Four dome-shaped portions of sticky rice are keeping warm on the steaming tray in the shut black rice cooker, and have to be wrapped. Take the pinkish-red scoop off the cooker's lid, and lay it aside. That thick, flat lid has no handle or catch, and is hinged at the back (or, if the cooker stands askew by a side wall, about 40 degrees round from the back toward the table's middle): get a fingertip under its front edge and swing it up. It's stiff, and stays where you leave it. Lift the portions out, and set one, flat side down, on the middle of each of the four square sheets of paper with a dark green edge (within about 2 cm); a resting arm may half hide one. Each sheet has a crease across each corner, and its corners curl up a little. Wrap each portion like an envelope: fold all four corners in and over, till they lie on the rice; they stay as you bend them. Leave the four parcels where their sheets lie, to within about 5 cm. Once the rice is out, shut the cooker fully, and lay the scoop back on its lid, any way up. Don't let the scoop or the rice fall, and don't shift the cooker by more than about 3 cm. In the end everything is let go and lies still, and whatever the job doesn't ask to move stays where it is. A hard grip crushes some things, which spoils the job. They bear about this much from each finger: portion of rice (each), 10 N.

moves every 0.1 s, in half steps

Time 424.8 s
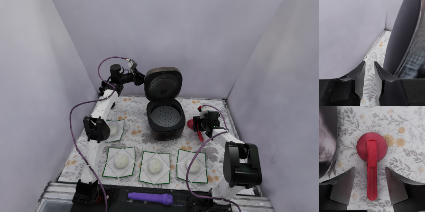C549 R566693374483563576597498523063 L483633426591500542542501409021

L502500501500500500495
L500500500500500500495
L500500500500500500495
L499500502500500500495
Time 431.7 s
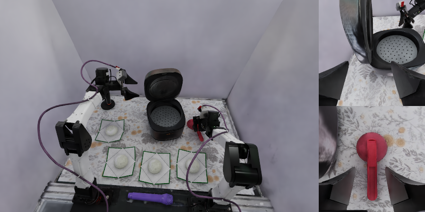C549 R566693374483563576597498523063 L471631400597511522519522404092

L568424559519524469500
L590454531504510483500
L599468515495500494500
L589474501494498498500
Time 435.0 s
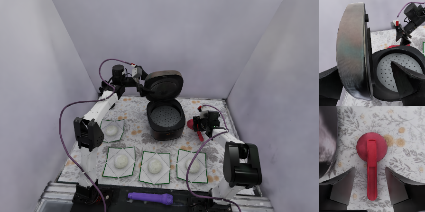C549 R566693374483563576597498523063 L495626400599503511510526404093

L516524360500512524500
L513540358501512530500
L509552360500510532500
L503566369502510533500
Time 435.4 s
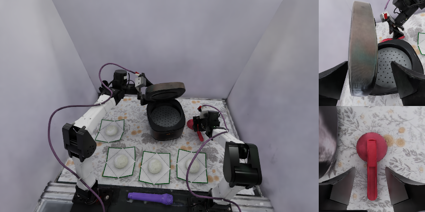C549 R566693374483563576597498523063 L497630383598516512506535406093

L500578374500508534500
L494586382503506538500
L489592390504504539500
L486598398508502542500
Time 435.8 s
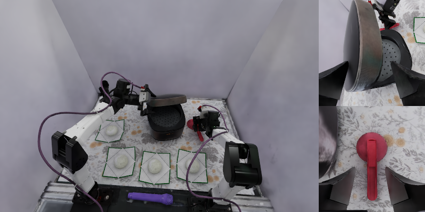C549 R566693374483563576597498523063 L498637371595528513499544410093

L481602404509502543500
L482604417518502541500
L484604428523502540500
L483606437520502538500
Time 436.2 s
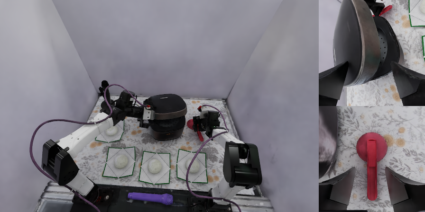C549 R566693374483563576597498523063 L497650359588545518488555418093

L484602445519502535500
L484590457513502531500
L483582461511502527500
L484570470507500522500
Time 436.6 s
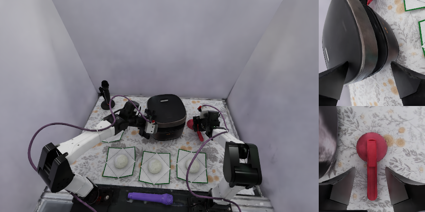C549 R566693374483563576597498523063 L496661353581555521478561424093

L483564471505500521500
L485556475503500517500
L485550475503500517500
L488554475495500514500
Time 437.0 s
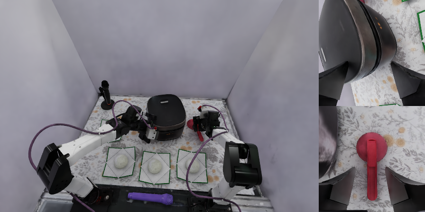C549 R566693374483563576597498523063 L496667352577559524474564428093

L489556473490500515500
L490550476486500513500
L490546476486500510500
L490544476484500509500
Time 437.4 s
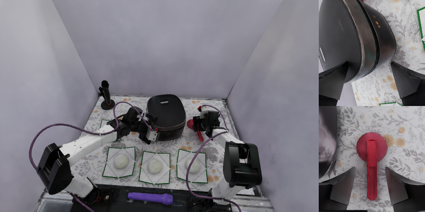C549 R566693374483563576597498523063 L496668352576560525473564428093

L490544476484500509500
L490544476484500509500
L490544476484500509500
L490542476485500507500
L490538479487500508500
L492536480487500508500
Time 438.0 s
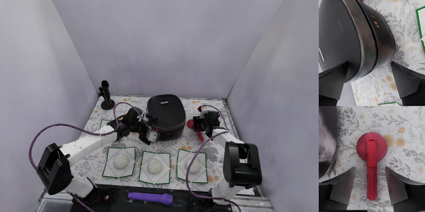C549 R566693374483563576597498523063 L496669351576561525472564428093

L491534482485500507500
L491534482488500506500
R500516507503498499493 L502492490497502498500
R503532514507496500493 L511450498507504490500
R504548512506494499489 L500446483502504494500
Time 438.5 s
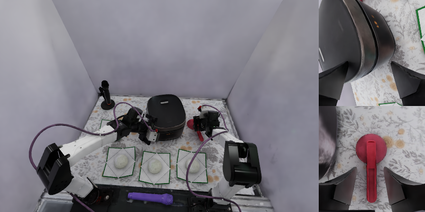C549 R566695376483562577597498523056 L496669351575561525472564428093

R503562502503494499493 L490440466499504497500
R500558493498494499492 L488436465
R497548491497494501500 L491432472506502492500
R495528494500494500467 L500434490511500488500
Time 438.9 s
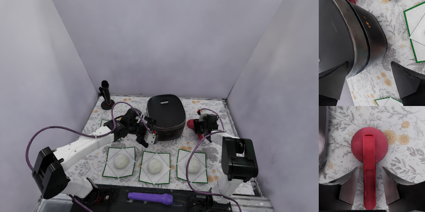C549 R567703375483564575597497524044 L493667346573565521469559426092

R495518494500494500469 L503438502512498486500
R495512494502494501478 L507446507511498488500
R495512494501494503492 L507450507511498488500
R495512494501494503492 L508448510511498488500
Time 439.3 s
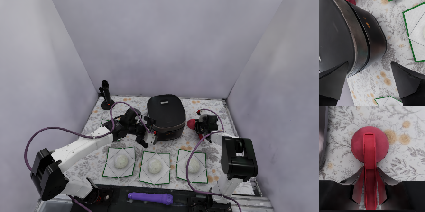C549 R567703375483563576597497524026 L493666345574564521469559426092

R495512494499494502492 L508448510512500486500
R493476483493496503490 L457460531511468488500
R491440472486496503490 L408478553508438491500
R484398470482496502490 L356506553505412496500
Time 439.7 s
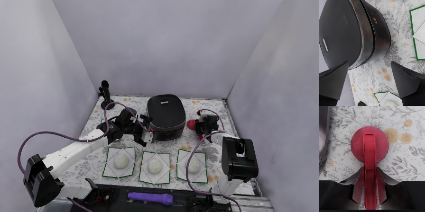C549 R567702373481566573597499526026 L487662347572560533482563425092

R477360477482494502490 L323540552497398501500
R471332499487492501490 L318564544494394501500
R468330507486492503490 L322570542494394501500
R460342509484494501490 L332582539497398501500
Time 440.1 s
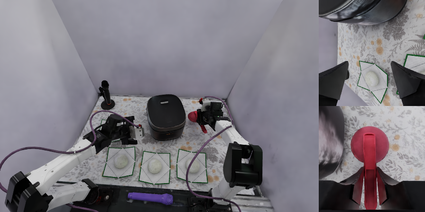C549 R565677378480567572596499528026 L460670351547564561518560422092

R457352509482496502490 L340588535497400501500
R433364512486500500490 L360598527495414504500
R412378514490506498490 L380600522491426506500
R374410500494508498490 L416584520495448504500
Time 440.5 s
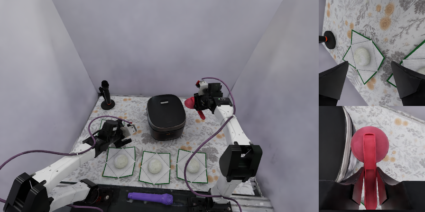C549 R554652385477565573595498532026 L439685352519569570546557432092

R350428491498508499490 L441574515495464504500
R341458480497508501490 L469552506498482503500
R342474478497510501490 L489532502502496504500
R352478482500510500490 L496522502
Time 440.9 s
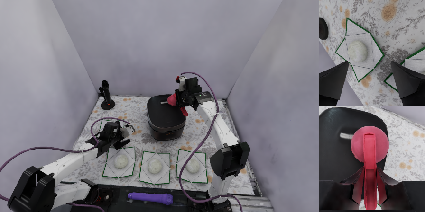C549 R525646383473564571593498537026 L435691352512570570551556435092

R360472488503510502490 L496520502
R399476498511510505490 L495514504
R438486506516510509490 L495512504
R483498503514510507490 L493514503
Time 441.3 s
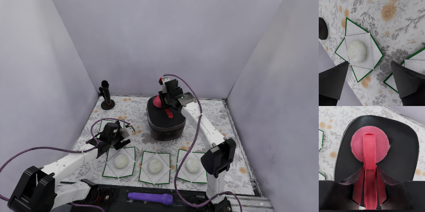C549 R506647381469564571591499541026 L435691352512570570551556435092

R507494505513512506490 L493514503
R518492503509512504490 L493514503
R527510499503512499490 L496510502
R526510498501512498490 L497506501
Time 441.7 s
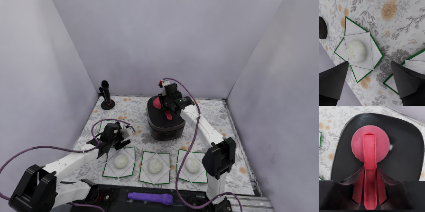C549 R506652382469562572592499540026 L435693353511570571551557436092

R526508498497512498490
R523508494495510497490
R522508493495510497490
R522508493495510497490
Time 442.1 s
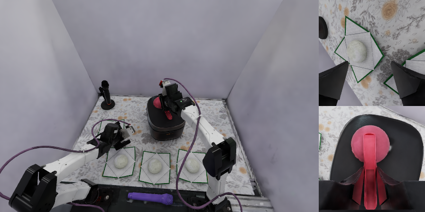C549 R506652383469561573592499539026 L435693353511570571551557436092

R522508493493510495490
R522508493493510495490
R520508492495508494490
R520508492495508494490
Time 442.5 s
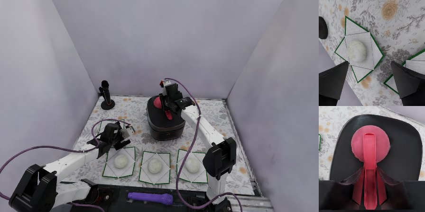C549 R507652383471561574593500537026 L435693353511570571551557436092

R516508491496506495490
R511508491495502497490
R506508492
R503508492
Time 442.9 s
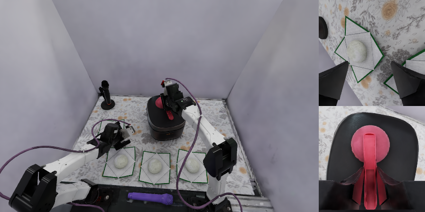C549 R509652383474562574594499534026 L435693353511570571551557436092

R497508493
R497508493
R496508495
R496508495
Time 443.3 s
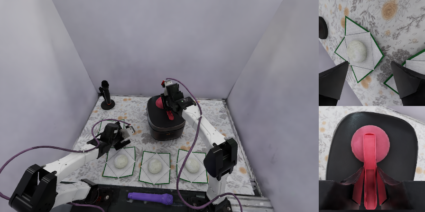C549 R509652382474562574594499534026 L435693353511570571551557436092

R495506497
R495506497
R495506497
R495506497
R494506498
R494504498
R494504498498498499528
R494504498498498499528
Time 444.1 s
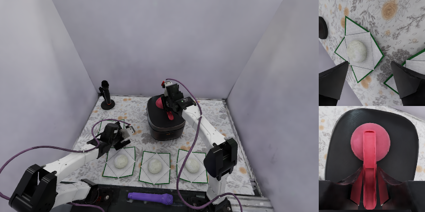C549 R510654381475565571594498534040 L435693353511570571551557436092

R494500501502498501523
R486476520513498506500
R486468524514500507500
R485466526516500509500
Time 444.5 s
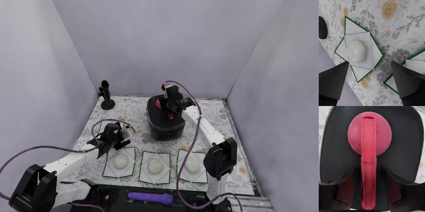C549 R511657379476569569594497535052 L434693353511570570551557435092

R488468524514500507500
R491452513507500505516
R496440499496500502516
R508412464497502515526
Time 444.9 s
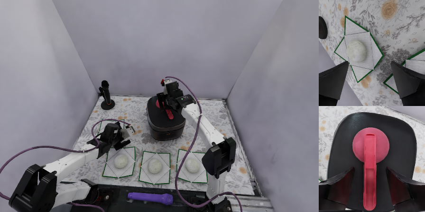C549 R509650383474564573594498535067 L434693353511570570551557435092

R527408426497502529515
R540452382494504540512
R551464360499506550500
R543492350500508553505
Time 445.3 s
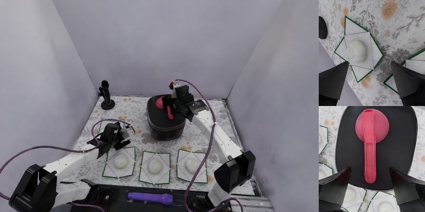C549 R516646366467563570594513533083 L434693353511570570551557435092

R528514358498508555500
R498552377496508555505
R475584388491508555500
R456608406490508554500
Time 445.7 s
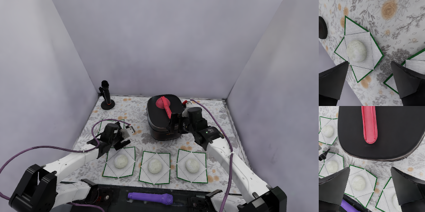C549 R520658345457558570590535526088 L434693353511570570551557435092

R443612421489508551500
R442606436491508545500
R452600447491508538500
R469590461490508525505
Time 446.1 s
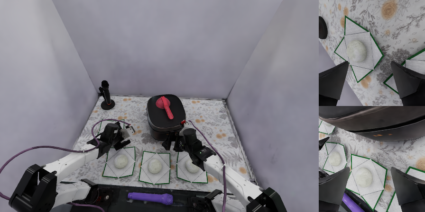C549 R515678333450558565584549521088 L434693353511570570551557435092

R482582470490508515505
R493556483493506507500
R501546484493506503500
R504522491497506501500
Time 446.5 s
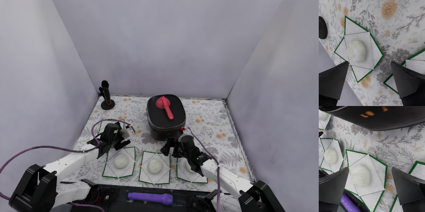C549 R513689329449559562582554517092 L434693353511570570551557435092

R505512493
R503508495
R505510493
R505510493
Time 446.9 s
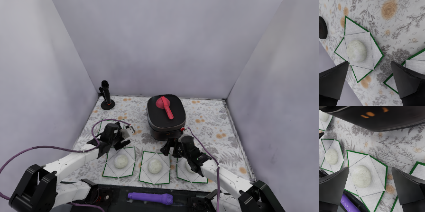C549 R513689329448558563582555517092 L434693353511570570551557435092

R506512492
R505510493
R503506495
hold
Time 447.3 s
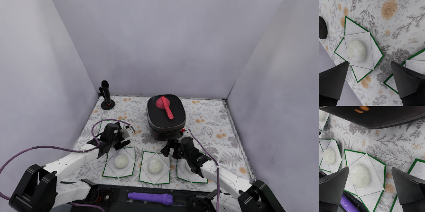C549 R513691328450560563583554514092 L434693353511570570551557435092

hold
R500496500
R500496500
hold
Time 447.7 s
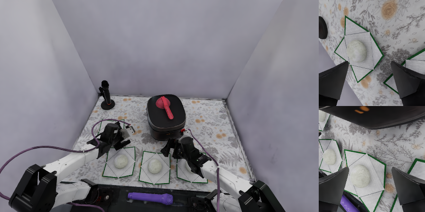C549 R513691328450559563583554514092 L434693353511570570551557435092

hold
hold
hold
R494512508503500502500 L504514512504504498500
R490524518509502504500 L507528525508506496500
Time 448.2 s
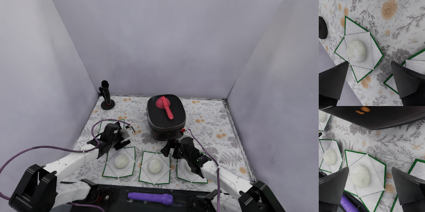C549 R513691329450558564582555515092 L435694353511570571550557436092

R490540515506502502500 L506542523505506496500
R490550510 L501550523501506498500
R495540507500502500500 L500542517
R498532506500504500500 L501534513501506498500
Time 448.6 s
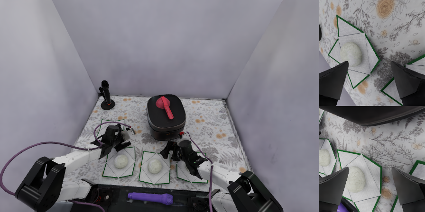C549 R513699329450559564583554514092 L434701354512571570549557434092

R482508509 L497510529504506498500
R464490514503506502500 L490490549507506497500
R457490502500504500500 L481484555504504498500
R457490499497506498500 L481480560504506498500
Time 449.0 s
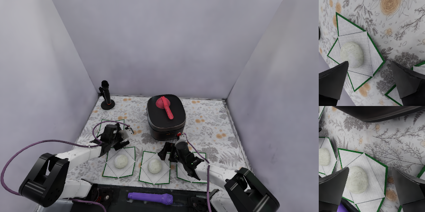C549 R508699327450559563583554515092 L431702357512571570550557434092

R466476493497508498500 L478480546498508499500
R473466483497510498500 L473486528492508502500
R463452472498510499500 L466476535493508500500
R451438469502510504500 L460466548496508499500
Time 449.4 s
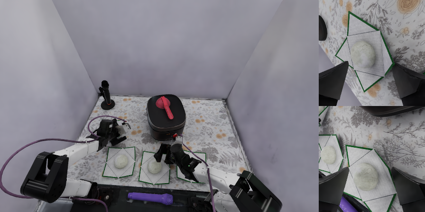C549 R504696323451560563583553514092 L426699362512571569549556434092

R435456467504508505500 L453466572504508498500
R430484471501508506500 L450472587510506500500
R454522478499506502500 L463508564507506500500
R472544488497506501500 L478534543504506501500
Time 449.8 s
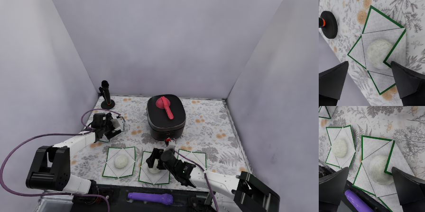C549 R492693315448558563582555516092 L417696371511570570550557435092

R490542500498506499500 L492540521503506499500
R501544498498504496500 L498542510498504499500
R504534498496502495500 L499534504
R504532491495500494500 L499524504
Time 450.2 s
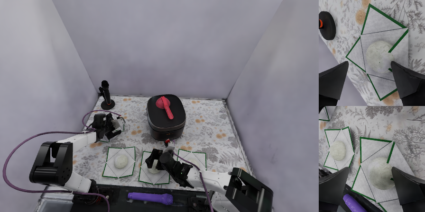C549 R492695316449556565582556515092 L416698373511570571549558435092

R524506480484496489500 L511496471485500497500
R544482472474494482500 L521466439473498493500
R570466434450502485500 L533452396446494472500
R582450406432510492500 L539434376431488452500
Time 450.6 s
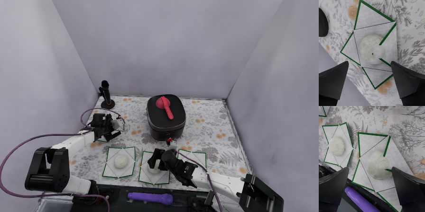C549 R495692314450562561583554513092 L417696367512576564551551430092

R591480373419516497500 L540458379418482439500
R598520351410520496500 L537500373405480434500
R585540367419518495500 L536522371399480432500
R568538391432514497500 L538518378400480431500
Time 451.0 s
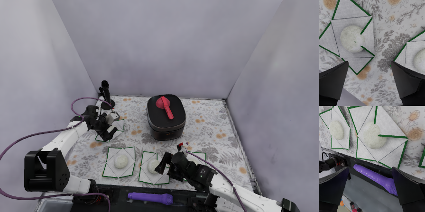C549 R507686297450576542579560487092 L421689353531588536567507426092

R547534425451510497500 L539502388409480432500
R530528453467508499500 L538484400415478434500
R517534473479504495500 L533486418429484441500
R506540487488502492500 L527490433439488448500
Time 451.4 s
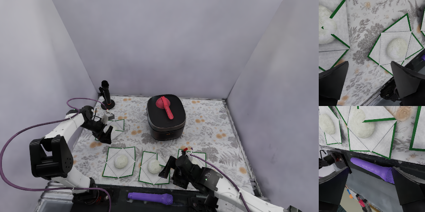C549 R511689291451580534578558477092 L422690342550586509570465438092

R505534493493500493500 L520502446454490458500
R502524497493500495500 L518510459464494468500
R499512497 L514518473478496480500
R498506499 L510524482485496487500
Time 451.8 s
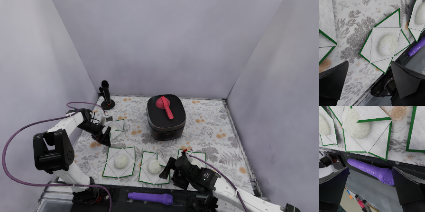C549 R511692291452581533579556476092 L423692338558582499569451447092

R499506497 L509520484488498489500
R501508496 L508516488490498490500
R501508496 L507510493492498490500
R499504497 L507508493492498490500
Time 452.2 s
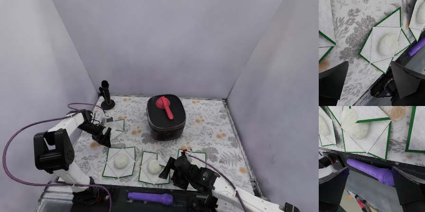C549 R511692291453582533579556475092 L423693337558581499569450447092

R501502498 L508508491491498492500
L510508490491498492500
L508506491491498492500
L507502493494498491500
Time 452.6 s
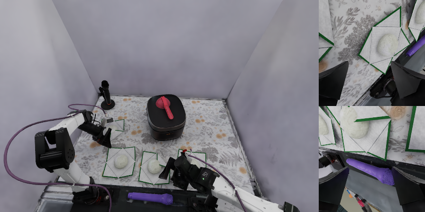C549 R511693291453582531580555475092 L423695336559580497568448449092

L505498496497498493500
L503494495
L503494495
L502496494
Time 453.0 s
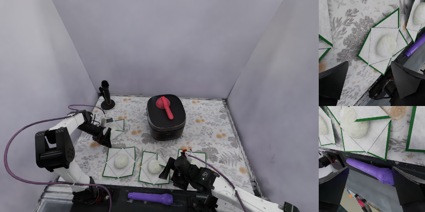C549 R511693291453582531580555475092 L424694336562579497567446450092

L502498494
L501498496
hold
hold
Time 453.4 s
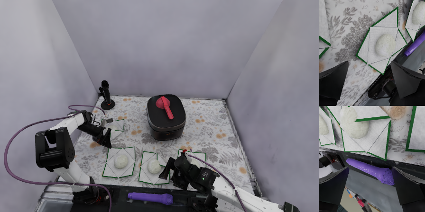C549 R511693291453583531580555475092 L424694336562579496567445450092

hold
hold
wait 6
R488514506503500502500 L500522507503500502500
R478530514505500506500 L500546514506498502500
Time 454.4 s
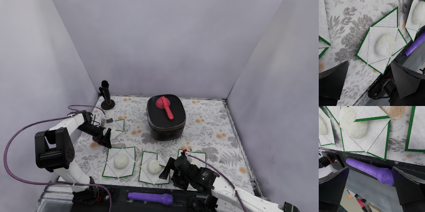C549 R511693291453582532580555475092 L424695335562579497567445450092

R479544512504498505500 L502558511503498502500
R487556508 L503558509
R492546504502500501500 L505548511500496500500
R492534502 L505544506497494501500
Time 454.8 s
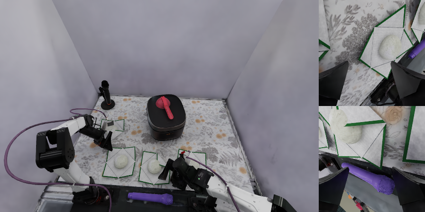C549 R510700291453583531580554475092 L424701334561579498567446449092

R473510515505500503500 L518522503500494500500
R454494524507500505500 L532506496503496499500
R449490528506500502500 L541498487
R445482530508500503500 L542488488504496501500
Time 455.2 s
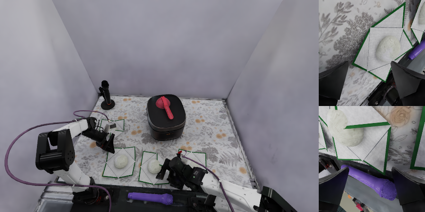C549 R506702293454584529581553475092 L428702331561579497567446449092

R461476531506500499500 L539478479498494499500
R478478528499498494500 L540472467492494497500
R468466543501498496500 L546466461492492497500
R454458556503496499500 L554458457493492495500
